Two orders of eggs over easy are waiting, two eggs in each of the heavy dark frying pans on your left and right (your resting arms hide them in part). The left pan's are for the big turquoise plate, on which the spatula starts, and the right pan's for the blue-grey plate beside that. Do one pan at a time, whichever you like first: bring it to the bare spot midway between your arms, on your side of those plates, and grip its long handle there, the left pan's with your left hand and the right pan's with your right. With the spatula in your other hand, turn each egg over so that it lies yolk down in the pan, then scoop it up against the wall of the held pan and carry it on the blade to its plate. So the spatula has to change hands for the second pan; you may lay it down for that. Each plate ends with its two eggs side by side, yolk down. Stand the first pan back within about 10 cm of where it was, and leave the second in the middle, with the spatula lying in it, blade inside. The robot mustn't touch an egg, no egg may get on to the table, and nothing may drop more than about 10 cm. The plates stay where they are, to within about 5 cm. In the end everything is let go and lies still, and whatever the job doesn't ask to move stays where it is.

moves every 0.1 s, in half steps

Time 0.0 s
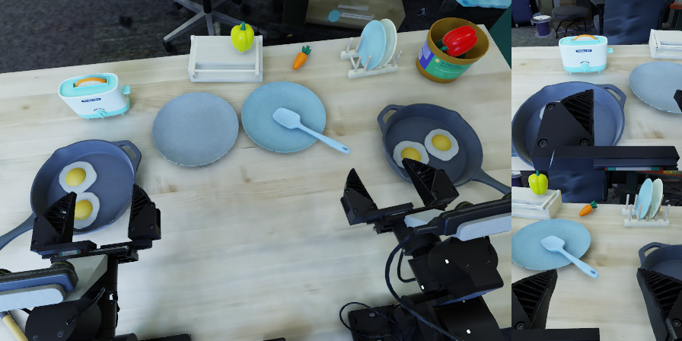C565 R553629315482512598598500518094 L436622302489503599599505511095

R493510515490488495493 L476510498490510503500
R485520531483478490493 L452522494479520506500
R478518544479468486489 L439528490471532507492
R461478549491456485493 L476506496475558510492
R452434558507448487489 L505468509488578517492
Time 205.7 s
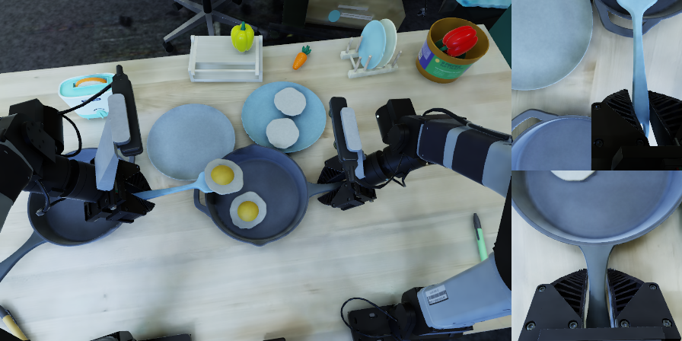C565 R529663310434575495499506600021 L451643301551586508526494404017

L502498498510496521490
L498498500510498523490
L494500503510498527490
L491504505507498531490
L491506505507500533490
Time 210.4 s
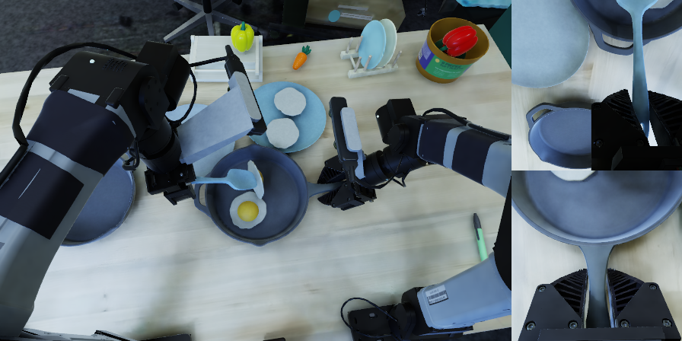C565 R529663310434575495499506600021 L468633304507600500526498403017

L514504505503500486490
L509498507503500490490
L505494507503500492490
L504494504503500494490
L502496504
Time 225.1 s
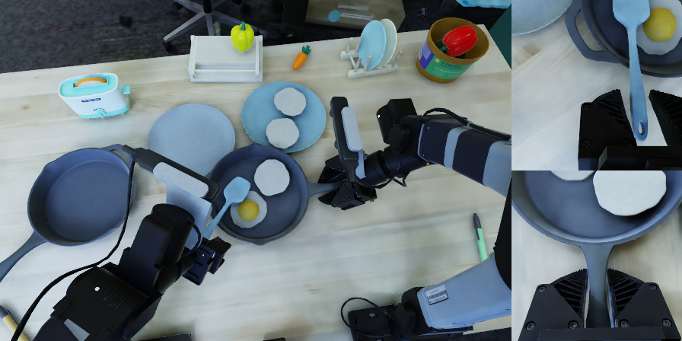C565 R529663311434575496500506600021 L477653289529583548586499449026

L498500500500500500466
L498502500500500500485
L498500500498500500485
L498500500498500500485
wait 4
L495484489
L490468483
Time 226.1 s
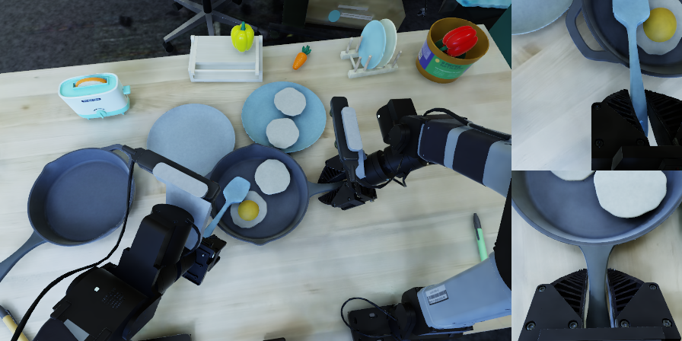C565 R529663311434575496500506600021 L476653289529583548586499450017

L479458488498510504490
L470454499495522506490
L464458515493538507490
L470470517489552509490
L480476518487564509490
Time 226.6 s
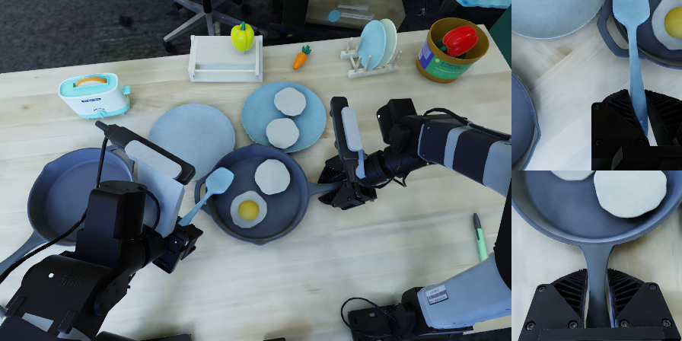C565 R529663311434575496500506600021 L466646294528585544582502443017

L490478517485572507490
L494476518487574505490
L494472522489572505490
L498474522489572505490
L500476522486570503490
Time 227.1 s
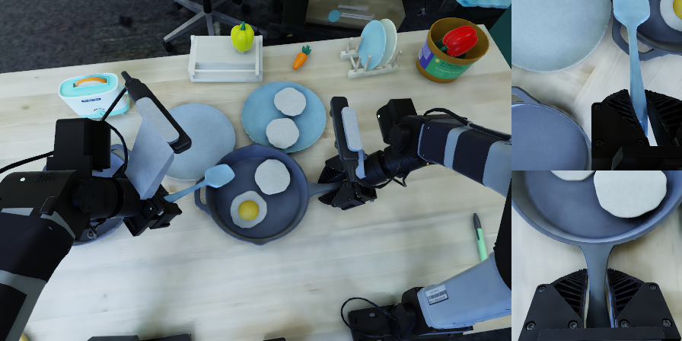C565 R529663311434575496500506600021 L460643303534590527557503418017

L502478520484568503490
L504480518482566502490
L509482513482560500490
L512484503480554500490
L513488491478544498490
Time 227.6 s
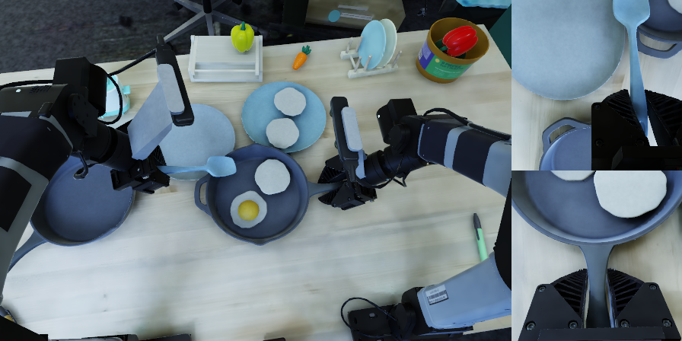C565 R529663311434575496500506600021 L457639315534593513526504403017

L518500480478532496490
L523510470480522496490
L525516464480514496490
L525516468482510494490
L527518468482508494490
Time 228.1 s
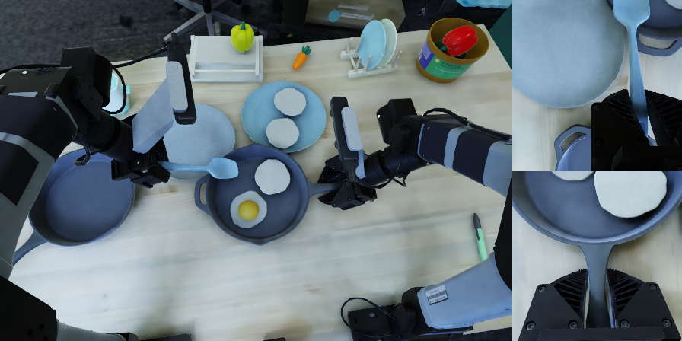C565 R529663311434575496500506600021 L458640316535594508516502401017

L527522470482506494490
L527526470482506494490
L525526472482504494490
L521524472482502494490
L519520474482502494490
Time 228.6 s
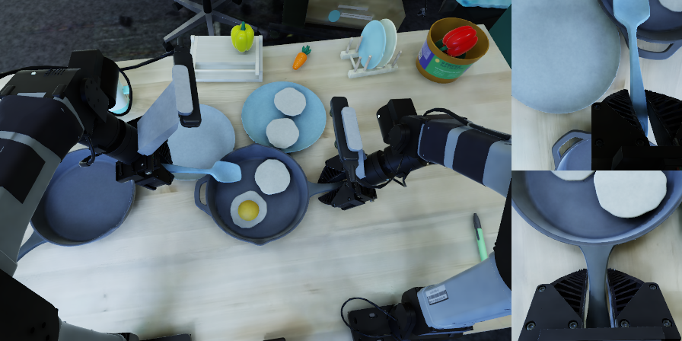C565 R529663311434575496500506600021 L459641315535594506515501401017

L516518475484502495490
L516518475484502495490
L516516475484502495490
L516514477486502495490
L514508481490502495490
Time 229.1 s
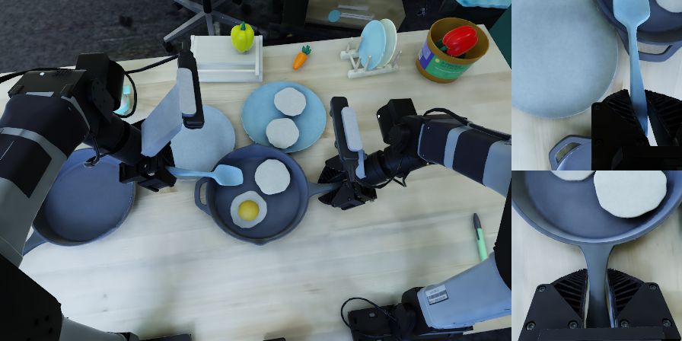C565 R529663311434575496500506600021 L460643314535594503514498401017

L510502483492500495490
L507498487494500497490
L505498488494498497490
L503498490
L501498494
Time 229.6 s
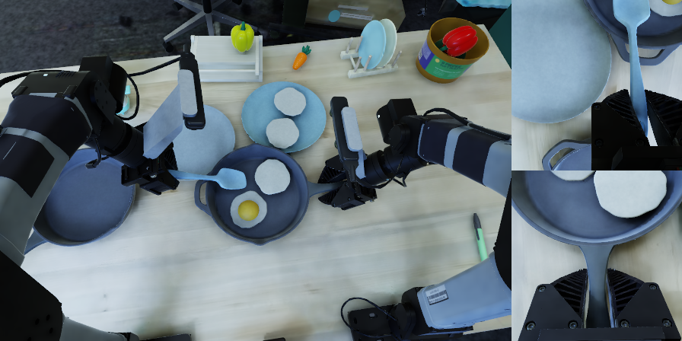C565 R529663311434575496500506600021 L461643312537593500514495401017

hold
hold
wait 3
L502506502
L504512504498500502490
L506518505496498502490
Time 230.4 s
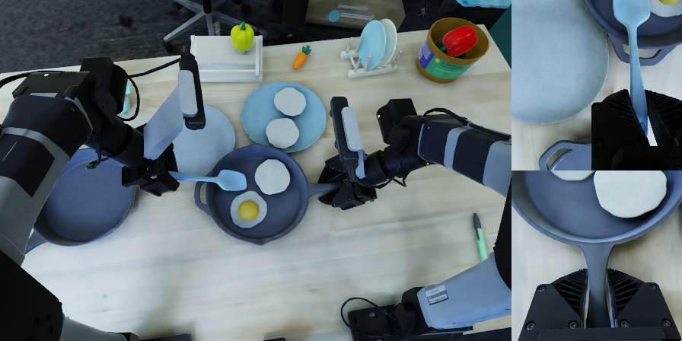C565 R529663311434575496500506600021 L462643312537593499514493401017

L507522507
L514518499500490498490
L521516492502484496490
L527510488507478493490
L531502489513476495490
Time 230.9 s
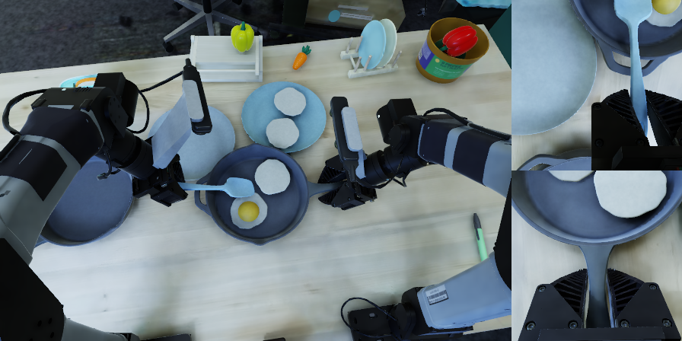C565 R529663311434575496500506600021 L465648307540592496522486404017

L533496489514472495490
L533492489516466496490
L531490493516464496490
L528488499516466496490
L523486508516470497490
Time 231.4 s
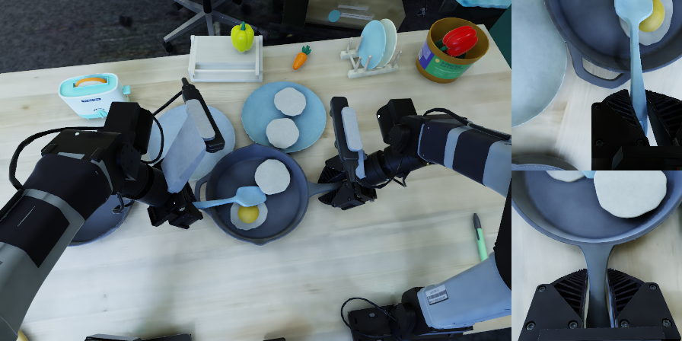C565 R529663311434575496500506600021 L472649298542591503539485409017

L520486522518476498490
L517484532518482500490
L515484538520486500490
L512484541522490502490
L512484543522494502490
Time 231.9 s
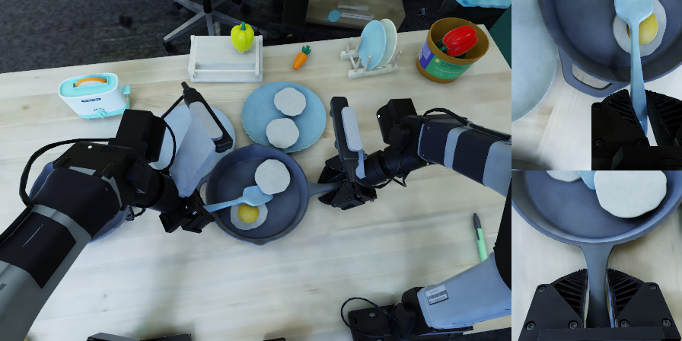C565 R529663311434575496500506600021 L477650297543590505546483413017

L510482545522496504490
L506482545522496504490
L500482544522498504490
L498482546524498504490
L496482546524498504490
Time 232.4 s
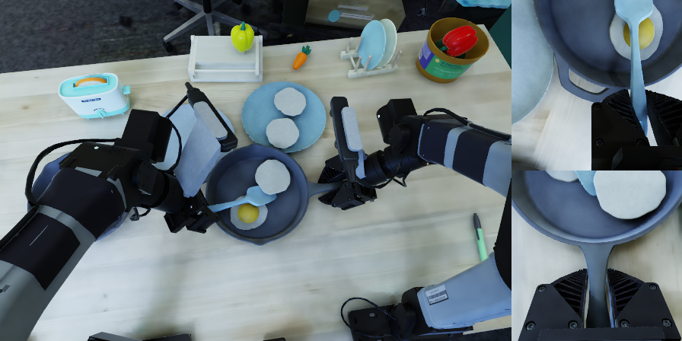C565 R529663311434575496500506600021 L478650297543590505547482413017

L496482546524498504490
L496482546524498504490
L496482542522498504490
L499484532518500502490
L500484524512500501490
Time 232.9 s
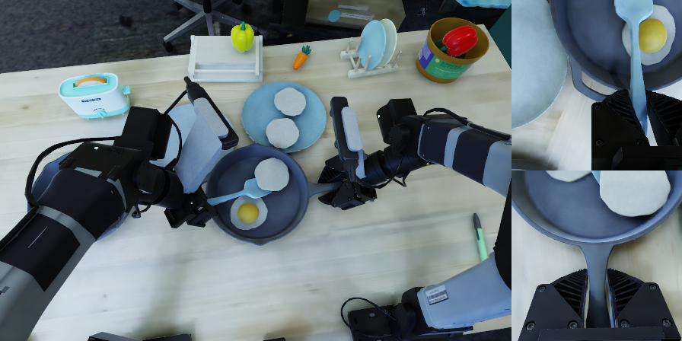C565 R529663311434575496500506600021 L477650301541591511548489413017

L503484516510500499490
L503486512506500499490
L505488511
L505492509
L503496506
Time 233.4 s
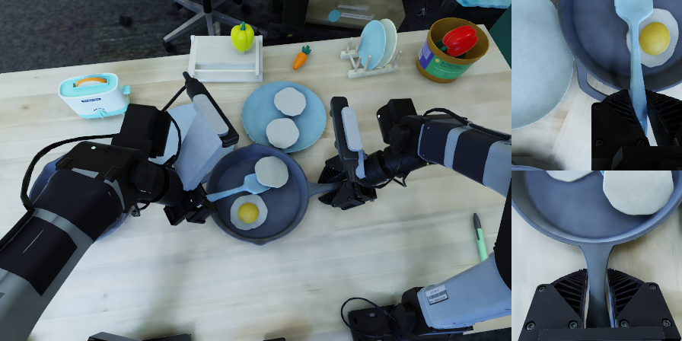C565 R529663311434575496500506600021 L477648302540590513548492413017

L502498504
hold
hold
hold
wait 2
L508506503498500502490
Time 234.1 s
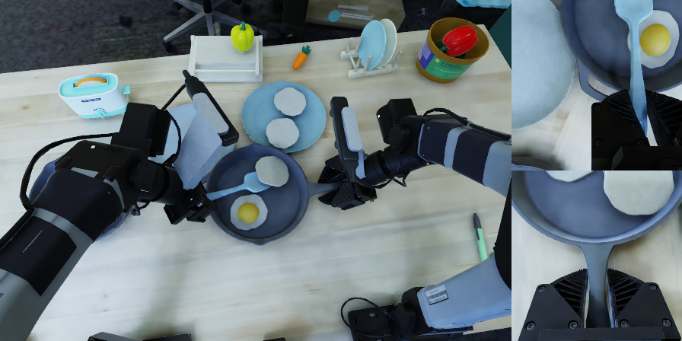C565 R529663311434575496500506600021 L477648303541590514548492412017

L514510503495498506490
L519512508495498508490
L519520510495498508490
L515526509493496505490
L513528507493496505490
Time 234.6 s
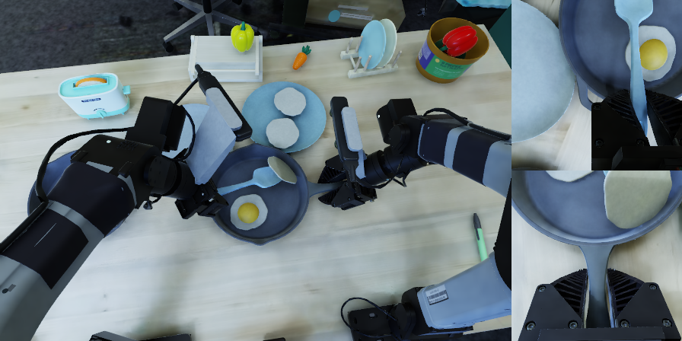C565 R529663311434575496500506600021 L482647305541590515547493412017

L515526509493496505490
L517524510496496504490
L519522512496496504490
L519522512
L509528507500498496490
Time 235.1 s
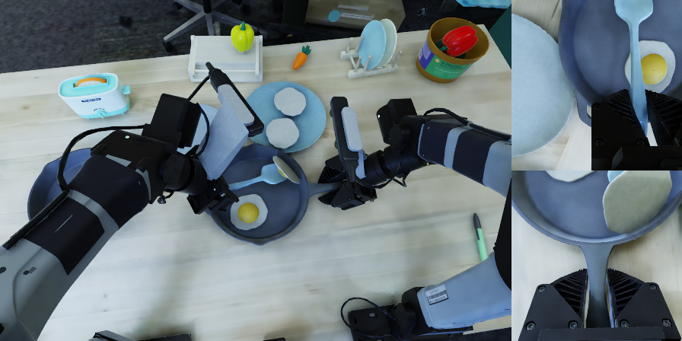C565 R529663311434575496500506600021 L487648308542590515547493412017

L498534502503498490490
L492534495506498482490
L493528491508500477490
L497518494513500473490
L501508494517502471490
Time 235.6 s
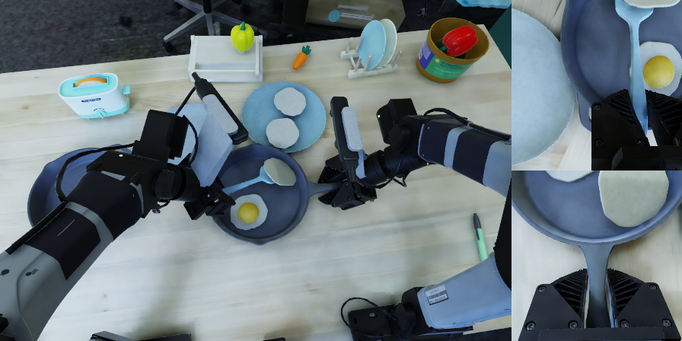C565 R529663311434575496500506600021 L485653308550585520549492413017

L501498490517504469490
L499492488519506468490
L496488484517508465490
L496488478515508465490
L502492476510508475490
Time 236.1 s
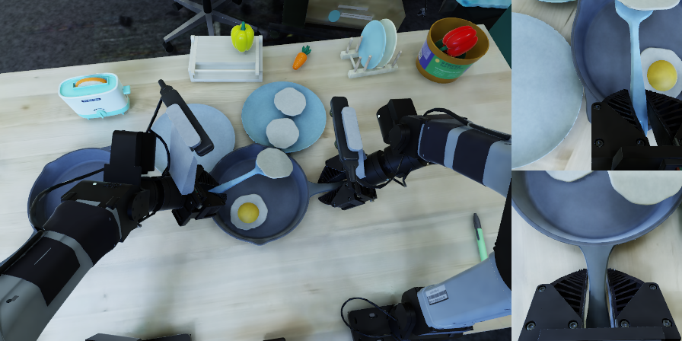C565 R529663311434575496500506600021 L483650309563572531550493414017

L510496477506510482490
L512500477503510490490
L508508477499508494490
L504512474496506496490
L504514474494506495490
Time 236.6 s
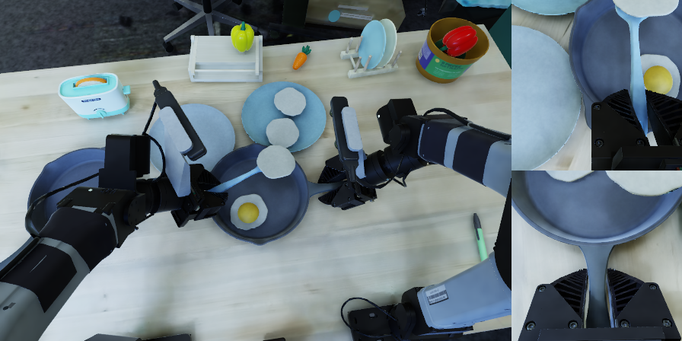C565 R529663311434575496500506600021 L484649308567567531547494412017

L502512478494504495490
L501508486
L499504492
L501502494
L498502498
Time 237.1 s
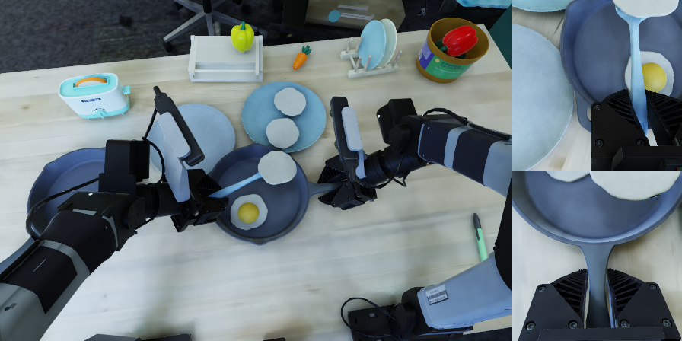C565 R529663311434575496500506600021 L484650306569567529545492411017

hold
L498504498
L500504498
L500504498
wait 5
L474488504498494504490
L447476511495488508490
L451474511495490506490
L446458519497490508490
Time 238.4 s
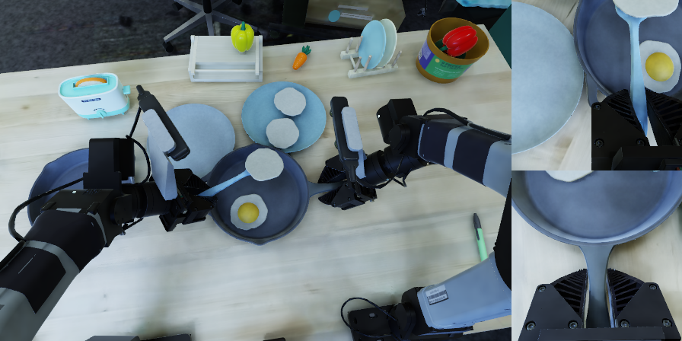C565 R529663311434575496500506600021 L478649307566568531551490414017

L440450521497492510490
L424450521495488512490
L416452520493486513490
L416468514489486513490
L415482510485486515490
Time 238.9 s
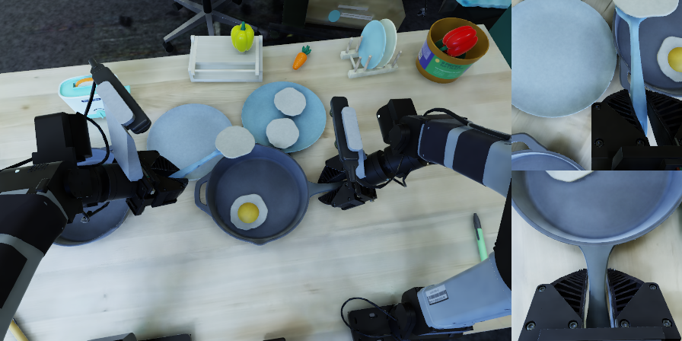C565 R529663311434575496500506600021 L464639314560570538559493420017

L411498510480484516490
L407508509478484518490
L407510511478484518490
L404508513478484518490
L406506513478484518490
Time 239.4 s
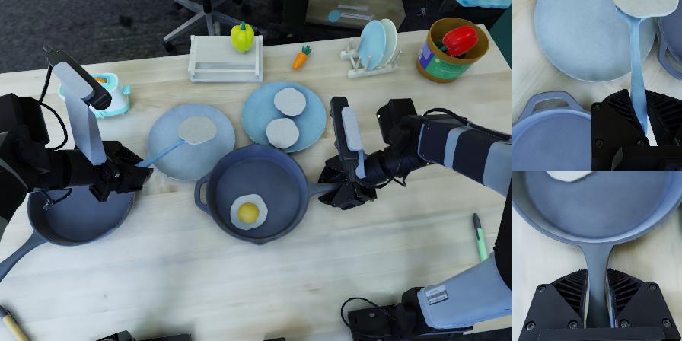C565 R529663311434575496500506600021 L447638319550577539569492428017

L408506514480484516490
L435508504483488512490
L442510501483490512490
L448512501481492512490
L445510505483490512490
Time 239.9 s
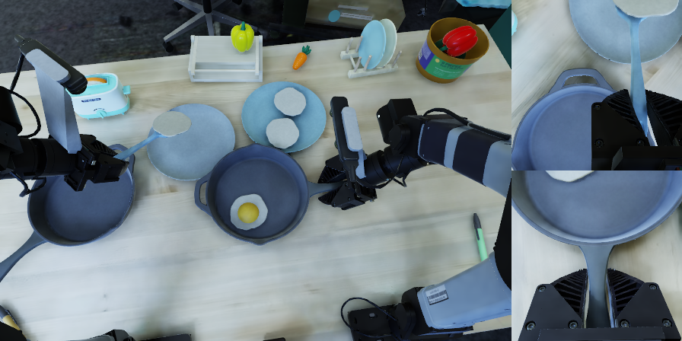C565 R529663311434575496500506600021 L435637323543582539575492434017

L451510504485492511490
L462514498481492512490
L468518499479494514490
L474518498479496512490
L480522494477496514490
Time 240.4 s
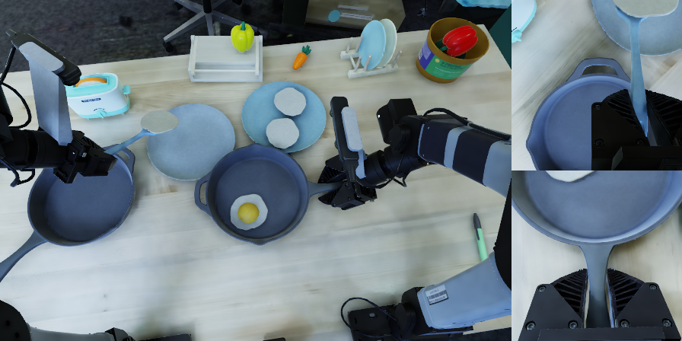C565 R529663311434575496500506600021 L429639325537586536578493437017

L489524491475496514490
L493524491477496514490
L495524493477496514490
L493526493474496516490
L490524495477496514490
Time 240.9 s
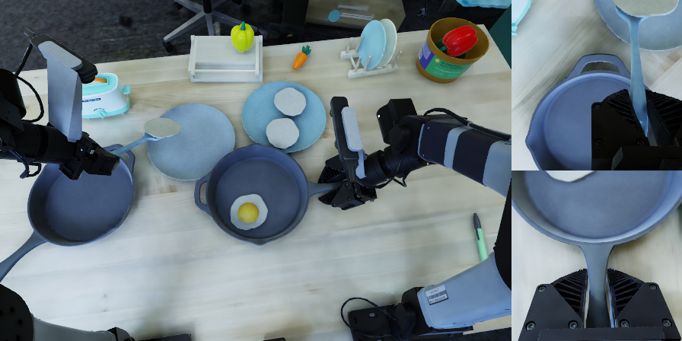C565 R529663311434575496500506600021 L430642325532590529578493437017

L491518493481496512490
L489514491483496508490
L489508491485496507490
L491508493487496507490
L491508493487496507490
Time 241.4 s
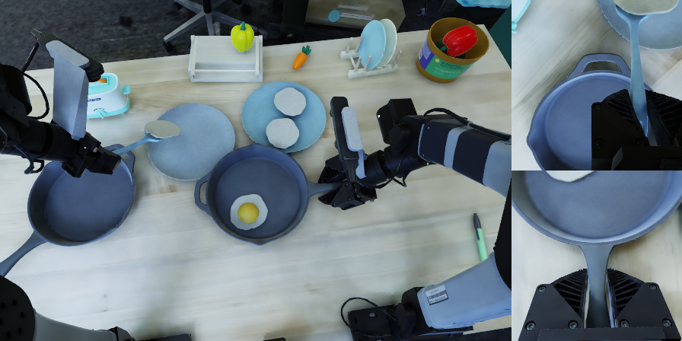C565 R529663311434575496500506600021 L430643325529592527578493438017

L491508493487496505490
L493508493489498505490
L495506491494498503490
L499504492
hold
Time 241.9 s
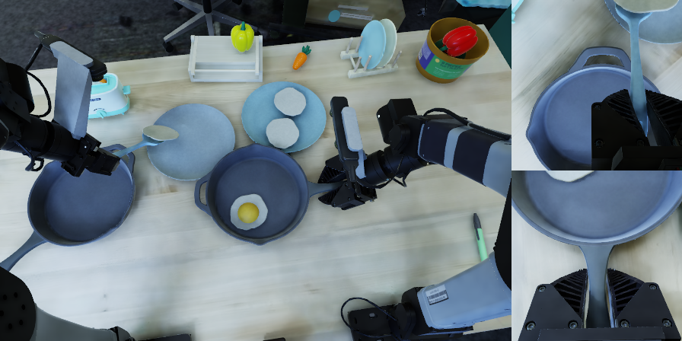C565 R529663311434575496500506600021 L428644324527594523579493439017

hold
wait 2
L506502499498500500490
L512504497496502502490
L516506496494502503490
L517508494491502505490
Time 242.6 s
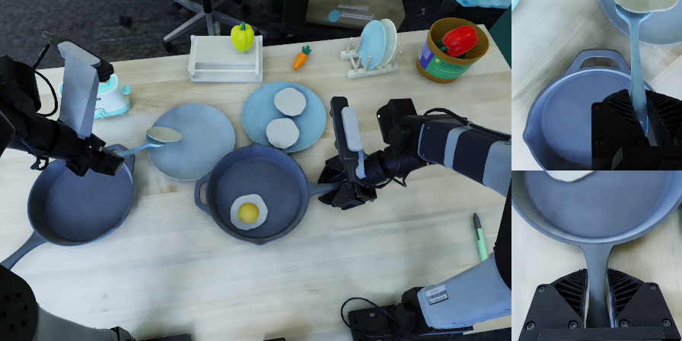C565 R529663311434575496500506600021 L431644324526594521578492438017

L514496499485500509490
L510486505481498514490
L509474513476498518490
L507472511474496522490
L506474503468494521490
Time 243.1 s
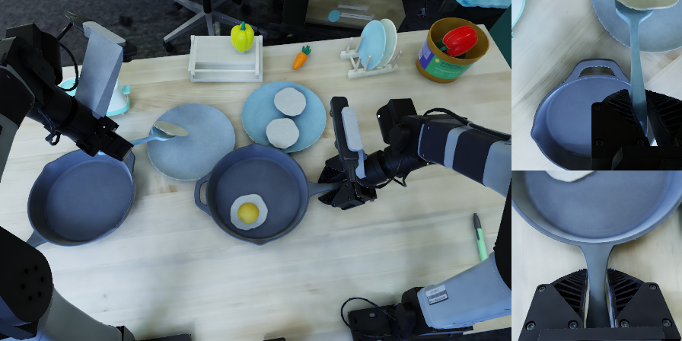C565 R529663311434575496500506600021 L435639329517598512578494438017

L506480497466494523490
L505482492464494523490
L505482490462494525490
L498490480468494519490
L489498467477494512490
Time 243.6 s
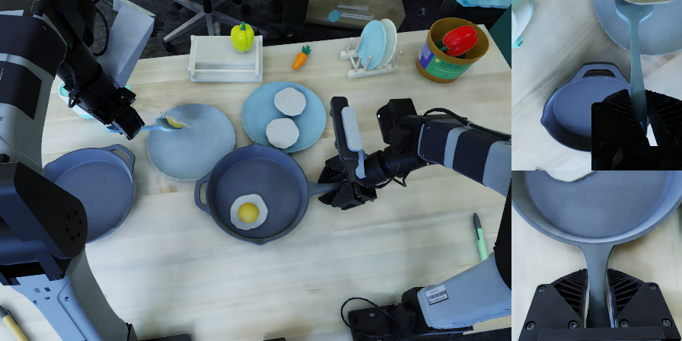C565 R529663311434575496500506600021 L438635334506600499579495439017

L482504454481496508490
L479502464486496505490
L475500466489498505490
L469498461492498503490
L466496457494498503490
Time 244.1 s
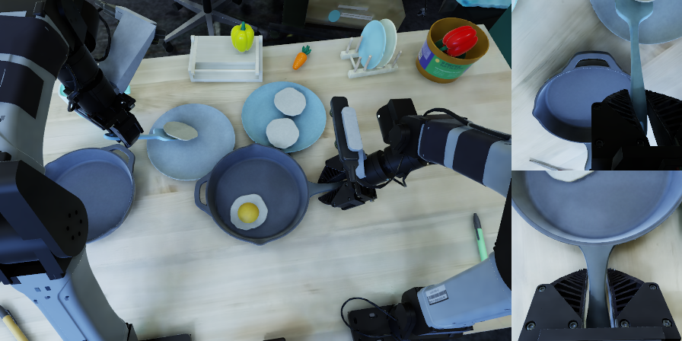C565 R529663311434575496500506600021 L437636330505600493580492440017

L464490456
L466478459
L465478463
L463474460506502501490
L462472460510502499490
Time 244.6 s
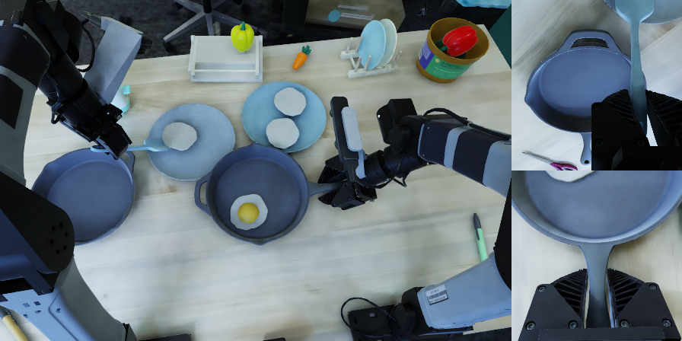C565 R529663311434575496500506600021 L432635323505599490581490442017

L465474467512504499490
L472472477516504497490
L481476486517506494490
L485480489515506493490
L487484489515504491490
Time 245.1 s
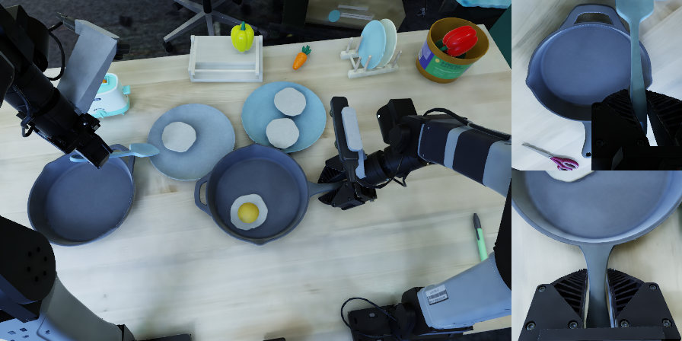C565 R529663311434575496500506600021 L427632318506600494581491442017

L491484491515504491490
L493482491515504491490
L493480491517504492490
L497484494515504491490
L498486496513504493490
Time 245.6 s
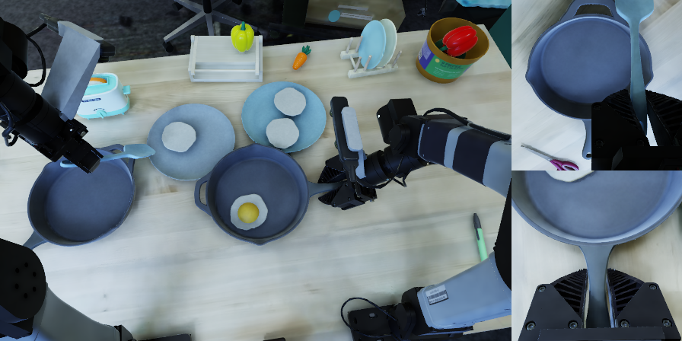C565 R529663311434575496500506600021 L425630316510600498581491441017

L502488502511504495490
L504492502509504495490
L504492500508502497490
L502492500508502497490
L502492500508502497490
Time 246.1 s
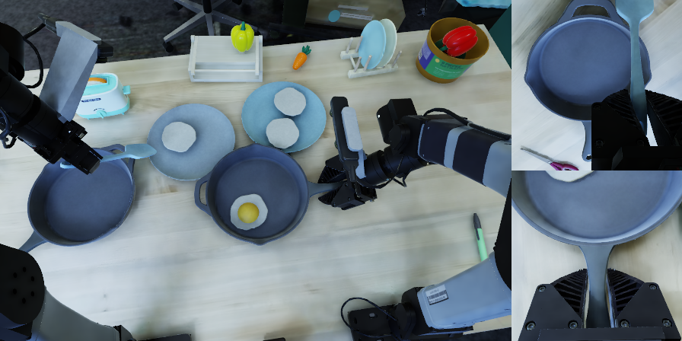C565 R529663311434575496500506600021 L426629315511599499580491440017

L500492504506502499490
L500496504
hold
hold
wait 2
L522492482
